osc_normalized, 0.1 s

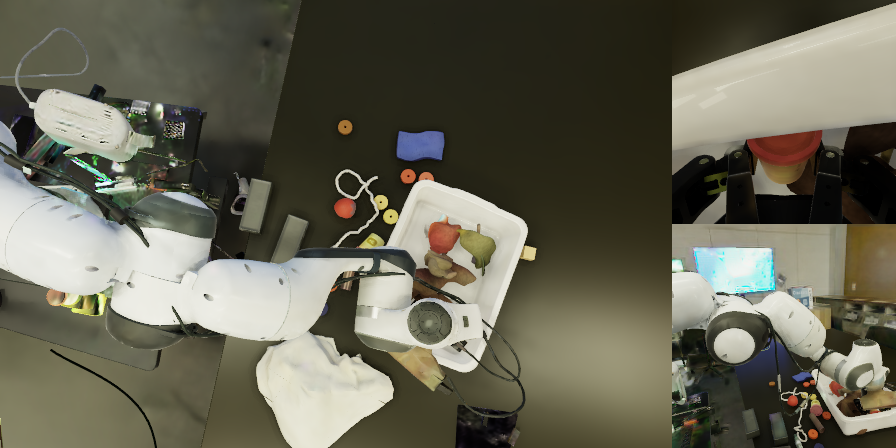R 809 -64 26, 25 -2 -97, -84 50 -23, 44. Camera 568 -47 1139, -3 15 -99, 98 18 0

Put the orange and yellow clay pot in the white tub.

[0.000, 0.000, -0.002, 0.000, 0.000, 0.000, 0.91]
